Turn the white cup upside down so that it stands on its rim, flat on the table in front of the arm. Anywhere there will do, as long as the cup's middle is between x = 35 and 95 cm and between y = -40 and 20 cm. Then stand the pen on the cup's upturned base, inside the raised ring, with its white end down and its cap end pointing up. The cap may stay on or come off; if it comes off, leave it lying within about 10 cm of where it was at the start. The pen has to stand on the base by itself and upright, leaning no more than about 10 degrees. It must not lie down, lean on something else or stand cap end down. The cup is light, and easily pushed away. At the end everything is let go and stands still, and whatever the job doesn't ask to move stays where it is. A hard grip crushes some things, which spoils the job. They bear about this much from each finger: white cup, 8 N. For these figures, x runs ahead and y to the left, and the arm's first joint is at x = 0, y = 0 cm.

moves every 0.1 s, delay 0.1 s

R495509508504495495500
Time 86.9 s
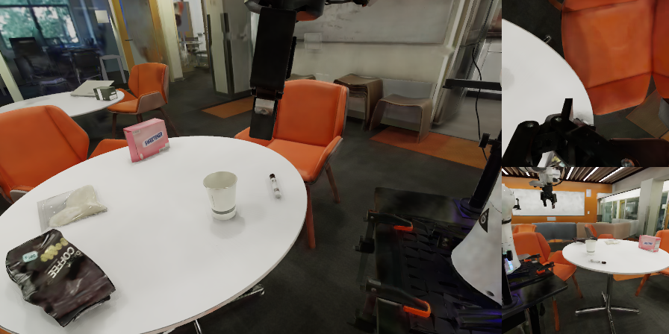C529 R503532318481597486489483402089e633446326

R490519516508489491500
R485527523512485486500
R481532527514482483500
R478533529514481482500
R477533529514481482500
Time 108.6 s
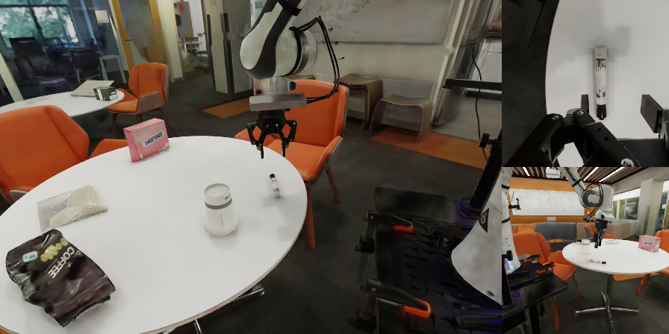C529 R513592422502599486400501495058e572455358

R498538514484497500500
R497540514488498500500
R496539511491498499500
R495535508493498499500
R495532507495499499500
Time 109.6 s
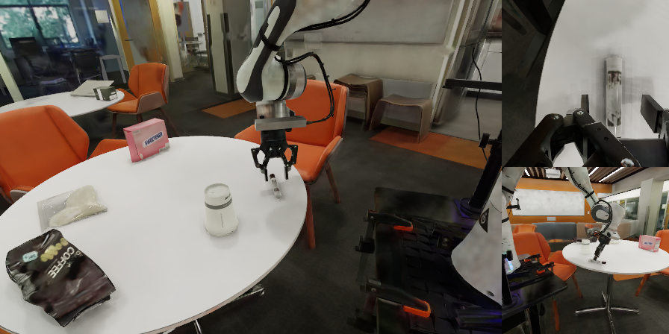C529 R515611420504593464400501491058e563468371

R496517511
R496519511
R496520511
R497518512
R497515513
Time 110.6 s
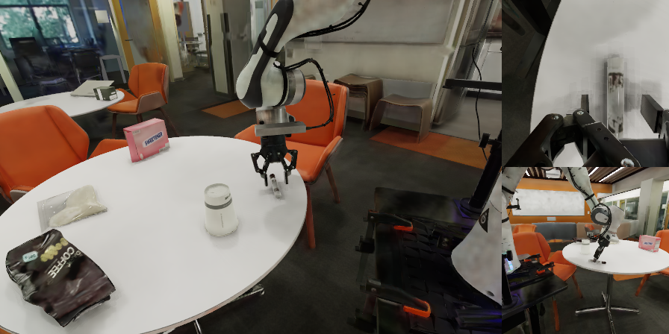C529 R514614420504593464400501491058e561470372

R498508508
R498505504
R499502502
hold
R500497499
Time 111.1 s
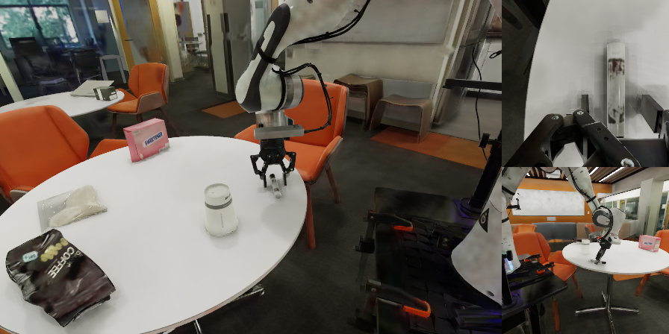C529 R514617423504594465400500491058e560473374

R501497499
R501497498
R502498498
R502498498
R502498498
R502498498
R502498498
R502498498
R502498498
R502498498
R502498498
R502498498
R501499498
hold
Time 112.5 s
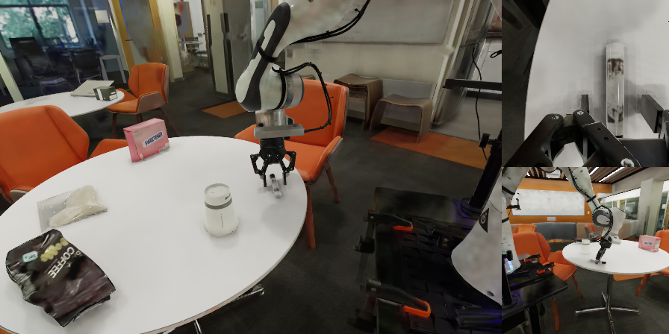C529 R514617423503594465400500491058e560472374

hold
hold
hold
R500500501501500500460
R500500501501500500460
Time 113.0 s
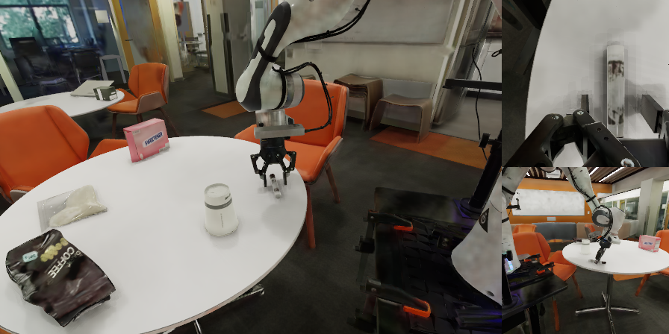C529 R514617422503594465400500491057e560472374

R500500501501500500460
R500501501501500500460
R500501501500500500465
R500501501500500500474
R500501501500500500483
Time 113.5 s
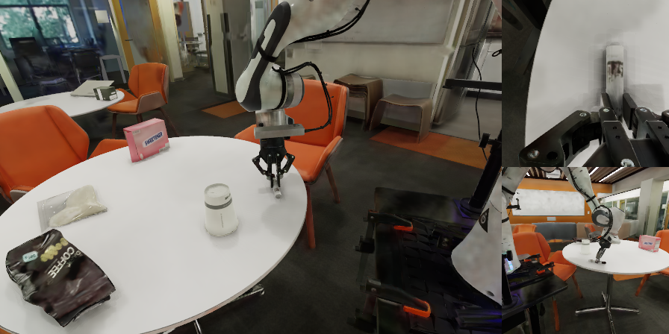C529 R514617422504594465400500491017e560472373

R500501501500500500483
R500501501500500500483
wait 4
R499488501504500500490
R498475500507501500490
R497462497515501500490
R496451492521502500490
R495446485525502499490
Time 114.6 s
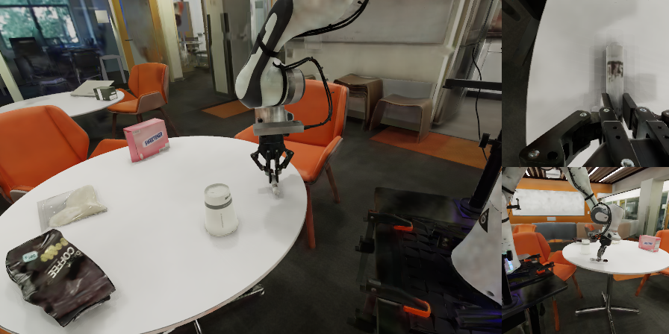C529 R512612425502596474400500491017e562468370

R494445478526503499490
R493448475527503500490
R492451474527503501490
R490454474527504501490
R488456473526504502490
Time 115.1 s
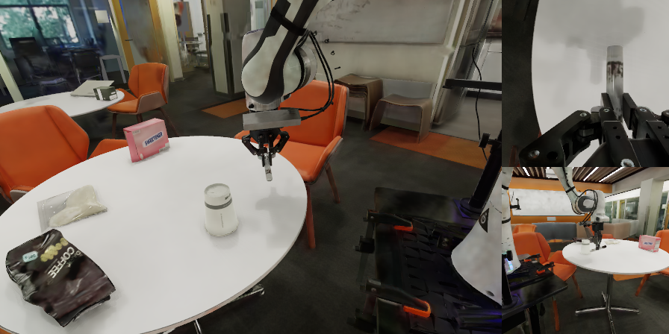C529 R507595420503600509400504493017e570454353

R485458473526504502490
R482460474526504503490
R480462474526504503490
R479463476527504502490
R478463477527504501490
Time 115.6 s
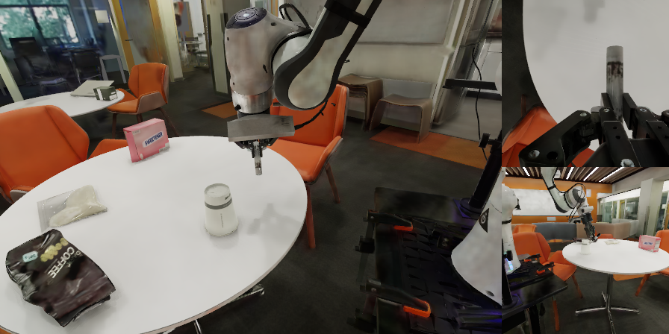C529 R500582410502591541400504496017e578448342

R476463479529505501490
R473464480530505502490
R468465481531504502490
R464468480531504502490
R460472480532503502490
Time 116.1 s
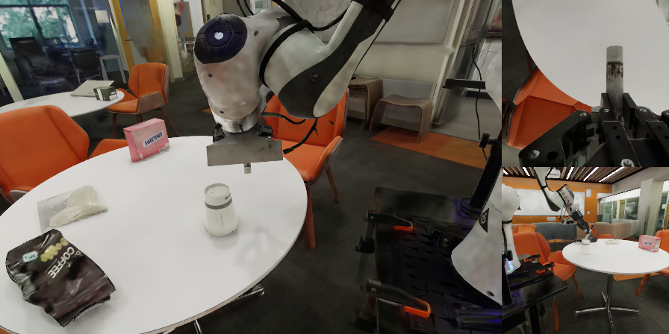C529 R494572397504573568400504501017e578447335

R458480480531503502490
R458488482530503502490
R462493487525502502490
R466499492520502502490
R471502496516501502490
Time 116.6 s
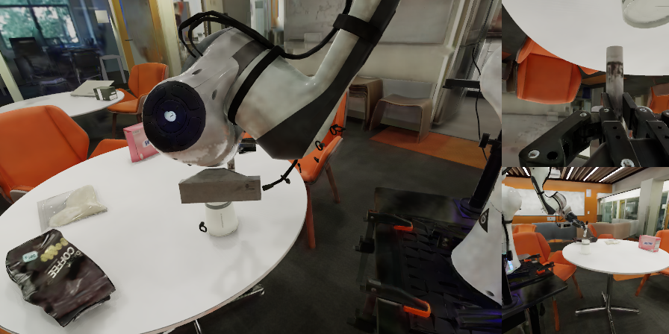C529 R485568387505550586400503504017e568452325

R475502499513501502490
R478501499511501502490
R480500498510500502490
R481499497509500502490
R482499497508500502490
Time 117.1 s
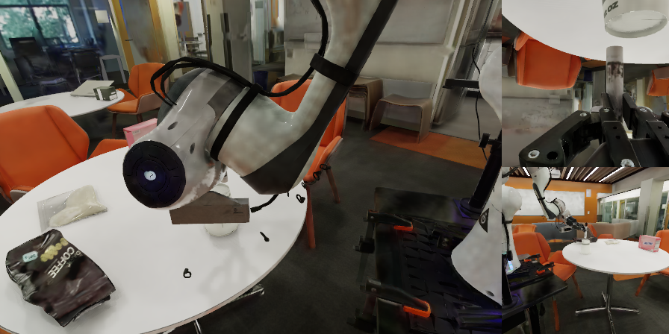C529 R480572385506541591400502506017e560458319

R482499496508500502490
R483499497507500502490
R485497498506500501490
R487496499505501501490
R489495500505501502490
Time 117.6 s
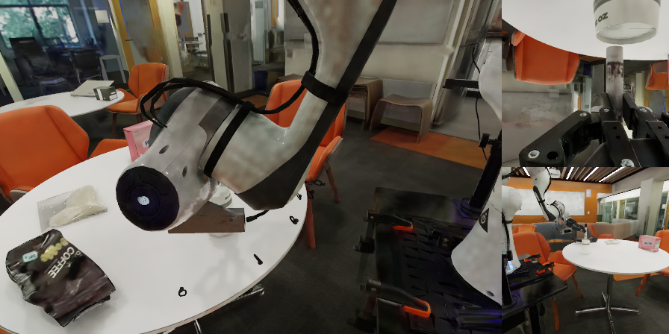C529 R478573384506538592400502505017e557461317

R490494500504501502490
R490494499504501502490
R491494499504500502490
R491496499503500501490
R494498500
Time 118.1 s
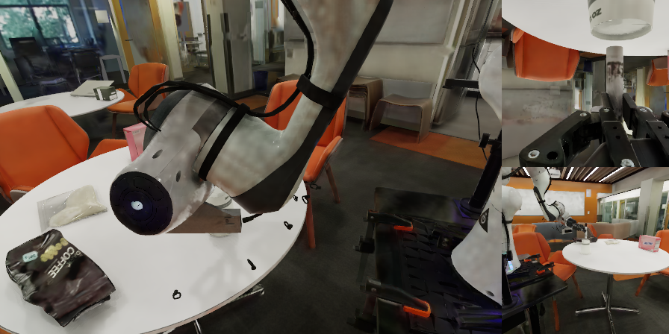C529 R477572384506536593400501506017e556462317

R496500501
R498500502
hold
hold
hold
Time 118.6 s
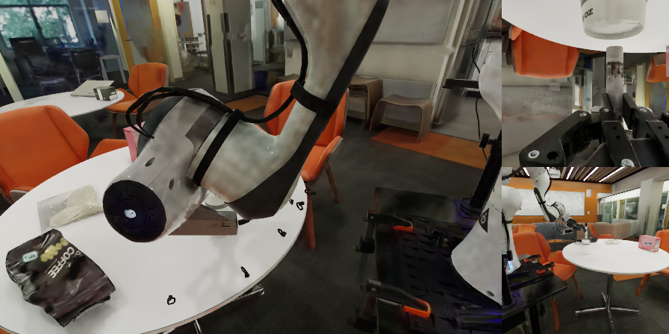C529 R475572384506534594400500506017e554463316

hold
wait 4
R501502500
R501505500
R501506500
R501508500
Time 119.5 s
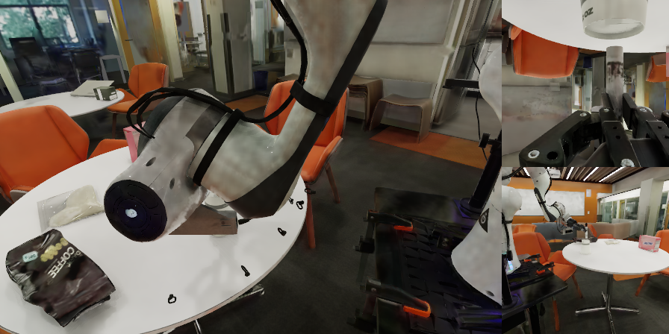C529 R475572384506534594400500506017e554463316

R501511501
R501511501
R501513501
R500513501
R499513500
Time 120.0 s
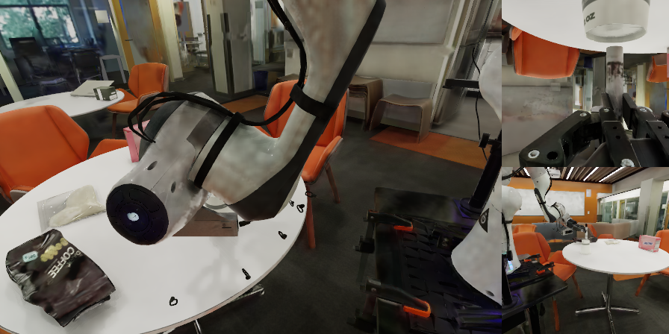C529 R476573384506534594400500506017e554464316

R499513500
R498512500
R498511501
R498510501
R498508501
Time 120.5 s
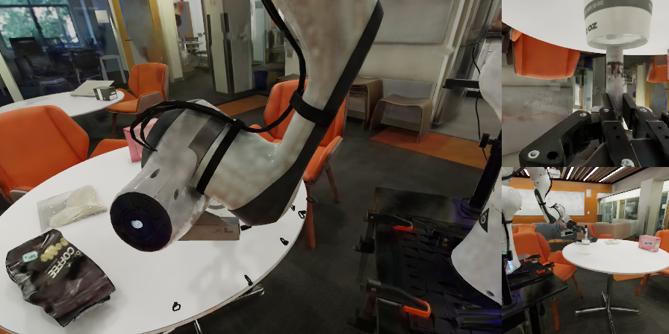C529 R476576384506534594400501506017e553464316

R497507501
R497507501
R497507500
R497506501
R498505501
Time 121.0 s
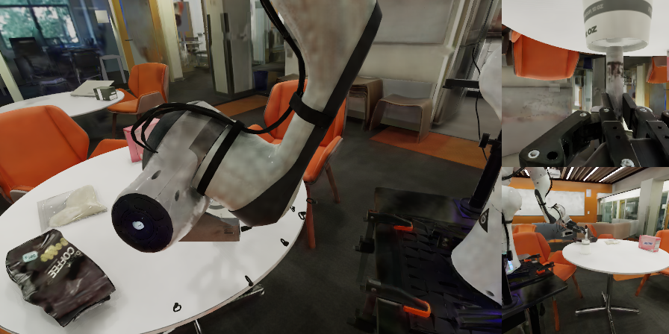C529 R476576384506534594400501506017e552465316

R500500500
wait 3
R500500500500500500538
R500500500500500500539
R500500500500500500538
R501498501501500500528
R501497501501501500520
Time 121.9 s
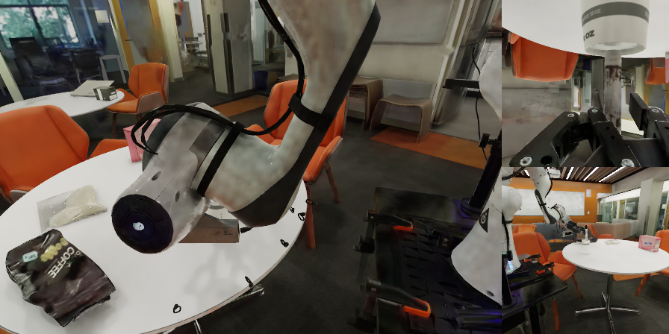C529 R476577384505535594400500506040e552465316

R501496501501501500511
R501496500
R501497499
R501497499
R501497499
R501497499
R502498499
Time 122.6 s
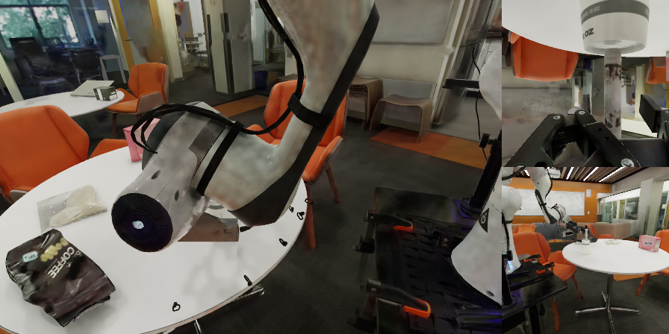C529 R476577384506534594400500506056e552465316

R502498499
hold
R501497492
R500495484
R499490472
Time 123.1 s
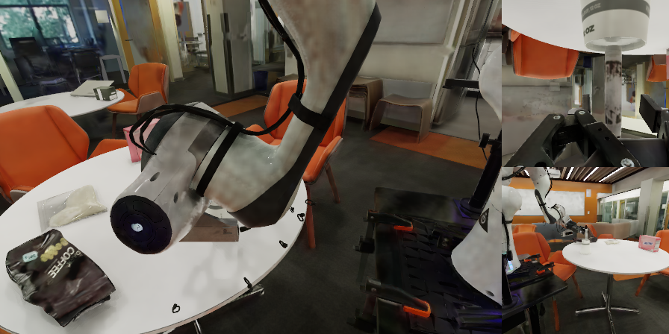C529 R476576384506533594400500506056e552465315

R499486464
R499477460
R499470460
R500460470497500498500
R501453480497500498500
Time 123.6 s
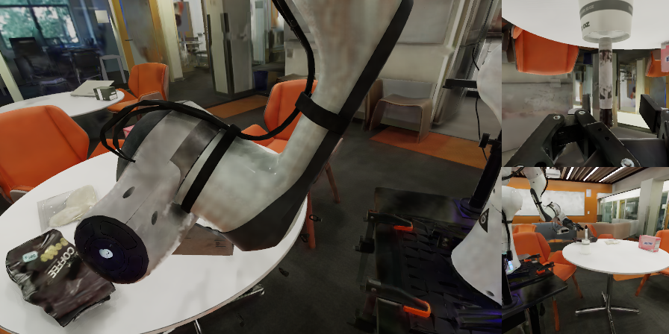C529 R474570371506532595400499506056e555463311

R503463491497500498500
R504477496497500498500
R505491499497500498500
R506500499497500498500
R507503499498499498500
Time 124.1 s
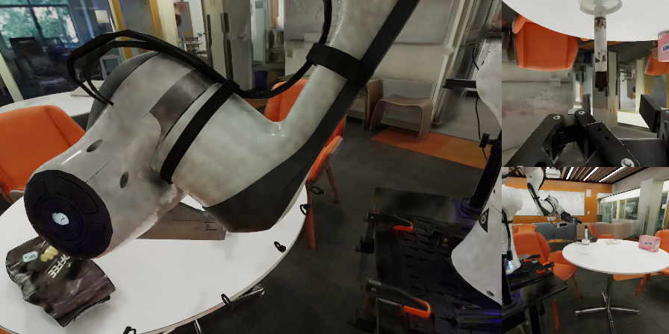C529 R473558368506532594400498507056e561459313

R506503499498499498500
R505502500
R503500500
R502499501
hold
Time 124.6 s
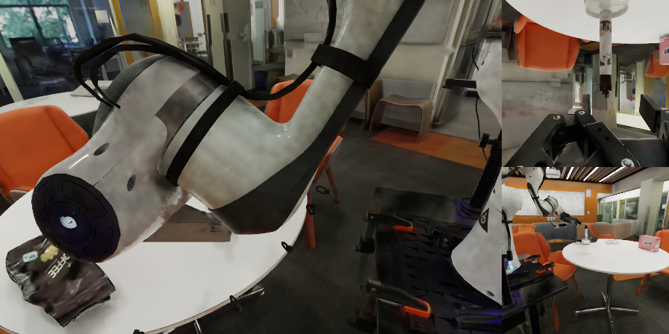C529 R475559368506533594400500506056e561459313

hold
hold
R498502500
R497502500
R497502500
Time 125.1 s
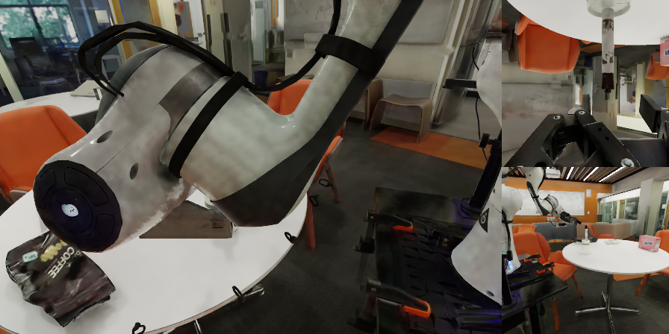C529 R476559368506534594400500506056e562458314

R497501500
R498501501
R498500501
R498500501
R498500501
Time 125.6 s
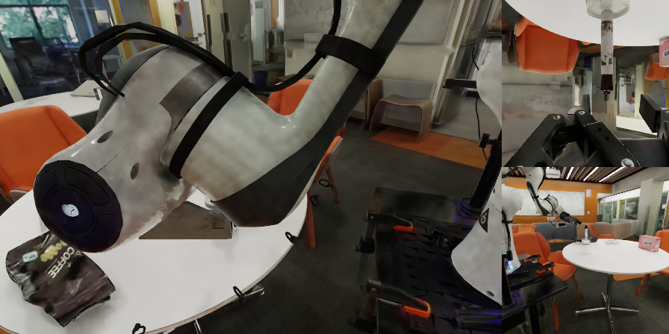C529 R475559368506535594400500506056e562458314

hold
hold
hold
hold
hold
